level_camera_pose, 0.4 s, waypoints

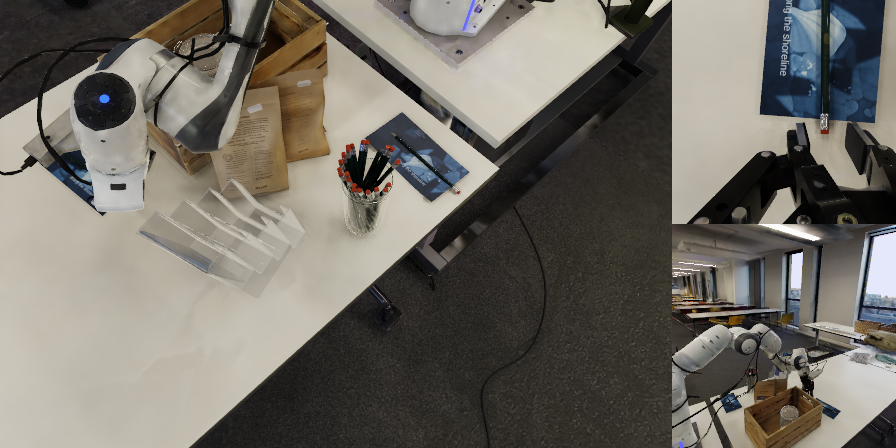R -367 799 471, -30 94 18, 55 1 84, 35. Camera 827, 0 89 46, 100 -1 0
R408700368470594518555501584035

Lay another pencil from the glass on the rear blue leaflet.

R410675369471594519555500583088
